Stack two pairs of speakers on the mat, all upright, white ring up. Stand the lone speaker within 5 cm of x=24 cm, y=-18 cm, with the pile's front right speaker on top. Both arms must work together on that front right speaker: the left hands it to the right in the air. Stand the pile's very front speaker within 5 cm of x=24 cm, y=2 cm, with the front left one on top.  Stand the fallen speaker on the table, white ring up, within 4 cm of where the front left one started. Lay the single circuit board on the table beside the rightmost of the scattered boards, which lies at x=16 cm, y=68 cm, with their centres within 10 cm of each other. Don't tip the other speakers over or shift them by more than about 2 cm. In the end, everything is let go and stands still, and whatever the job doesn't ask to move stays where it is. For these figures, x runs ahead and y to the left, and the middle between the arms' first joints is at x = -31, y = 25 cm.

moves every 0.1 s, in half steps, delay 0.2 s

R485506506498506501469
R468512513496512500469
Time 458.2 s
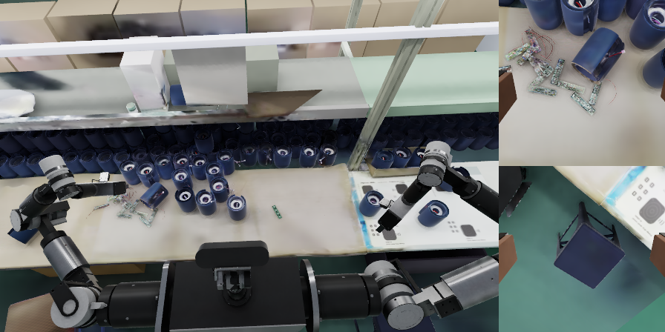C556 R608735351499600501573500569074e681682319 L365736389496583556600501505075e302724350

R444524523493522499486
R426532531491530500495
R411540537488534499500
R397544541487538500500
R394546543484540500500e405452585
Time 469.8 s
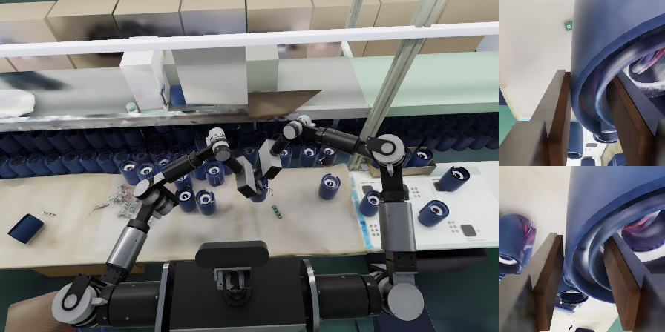C556 R498766417457590495514501401018e600679381 L501765399541591505487501599017e397733381

R500500500500500500483
R500500500500500500483
L500500500500502500527
L500500500500502500527
L500500500500500500515
Le492482502
L492480498e484466504
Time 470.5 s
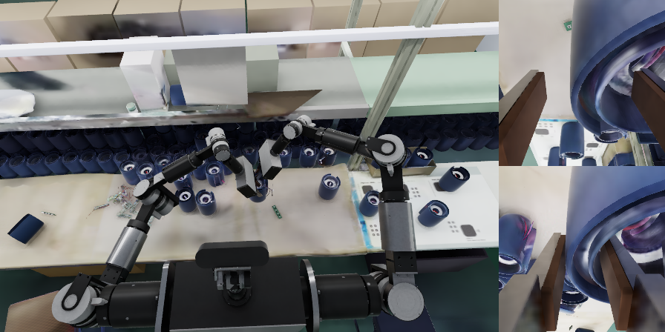C556 R498766417457590495514501401018e600679381 L501765399541591505487501599044e396732381

L481460499
L446474497502492499500
L414498496502484499500
R518500504500502500490 L393528496500480500500
R534500509 L385548493500478500500
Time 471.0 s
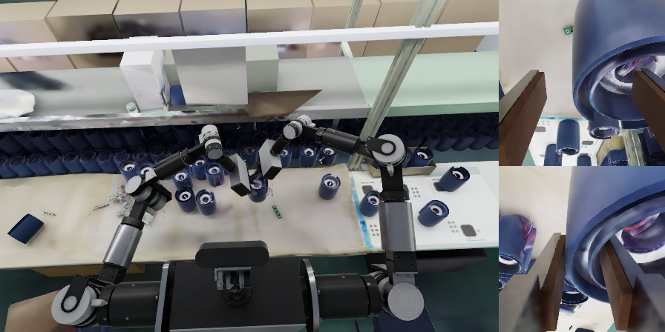C556 R498766417457590495514501401018e602679380 L490760398541591508481500598044e385731382

R559498516500506500490 L380554492500478500500
R578498519500510500490 L380556492498478501500
R599498524500512500490 L380556492498478501500
R612500526500512500490 L380556492500478500500
R617500528500512500490 L393550491500480500500
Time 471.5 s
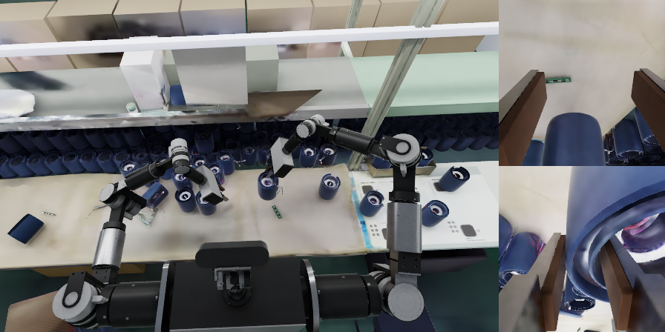C556 R515766421457590497507500400018e614678378 L459774397538591517460499592044e357743379

R618498530500514500490 L404546490498482501500
R618498530500514500490 L430534492497486499500
R619498527500514500490 L452524494497492499500
R619500527502514499490 L477514494
R617500528502512499490 L495506496
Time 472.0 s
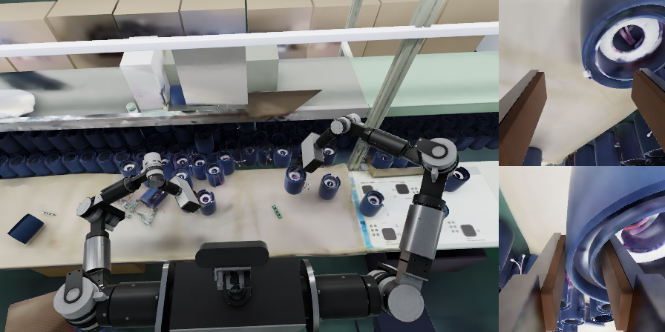C556 R547766429457590502495500400018e636679370 L436783396535591523447499585044e337752371

R617498528500512500490 L502502495
R617498528500514500490 L502502495
R602500525501512502490
R589500522501510502490
R566500517500508500490
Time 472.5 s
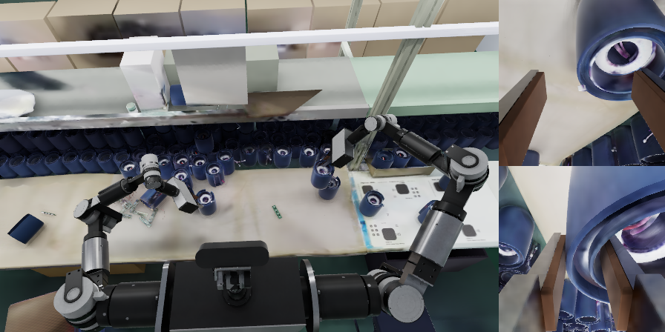C556 R577766436458590508483501401018e652681362 L436784395535591522447500585044e335752370

R545500512
R522500504
R505500502
hold
hold
